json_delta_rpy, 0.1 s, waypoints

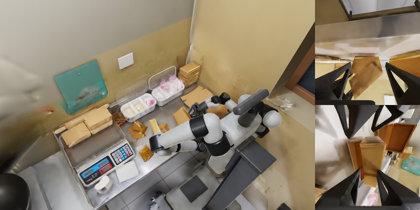R 332 -59 90, 28 72 -64, 16 62 77, 39. L 260 3 41, 73 -9 -67, 13 99 1, 89. Camera -211 623 1251, 50 -38 -78, -60 -80 1

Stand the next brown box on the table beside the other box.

{"right": {"position": {"x": 1.2, "y": 0.6, "z": 2.5}, "rotation": {"roll": -0.4, "pitch": -0.1, "yaw": 0.4}, "grip": 0.40}, "left": {"position": {"x": 0.1, "y": -3.0, "z": -2.4}, "rotation": {"roll": -0.7, "pitch": -0.8, "yaw": -0.8}, "grip": 1.00}}
